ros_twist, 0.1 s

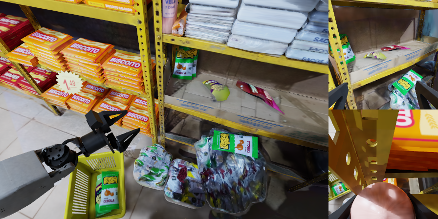R 729 53 1026, 26 75 -61, 95 -30 4, 58. L 442 167 745, 57 -82 0, -82 -57 0, 83. Base. Camera 164 59 1182, 60 0 -80, 0 -100 0

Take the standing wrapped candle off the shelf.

right_twist: {linear: {x: -0.044, y: -0.033, z: 0.009}, angular: {x: 0.01, y: 0.01, z: 0.06}}
right_gripper: {position: 0.051}
left_twist: {linear: {x: 0.000, y: 0.000, z: 0.000}, angular: {x: 0.00, y: 0.00, z: 0.00}}
left_gripper: {position: 0.084}
cmd_vel: {linear: {x: 0.000, y: 0.002}, angular: {z: 0.02}}
